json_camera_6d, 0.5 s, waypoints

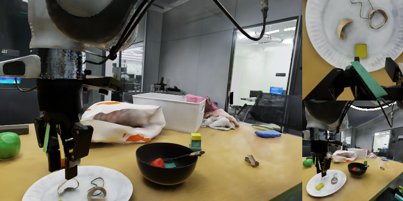R -167 129 363, -3 99 13, 86 9 -50, 43. Camera 279, 6 -99 -13
{"arm": {"position": [-0.167, 0.129, 0.363], "rotation": [0.511, -0.091, 0.855, 0.859, 0.094, -0.503], "gripper": 0.043}}

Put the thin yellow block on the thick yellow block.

{"arm": {"position": [-0.178, 0.150, 0.367], "rotation": [0.449, -0.087, 0.889, 0.892, 0.112, -0.439], "gripper": 0.043}}
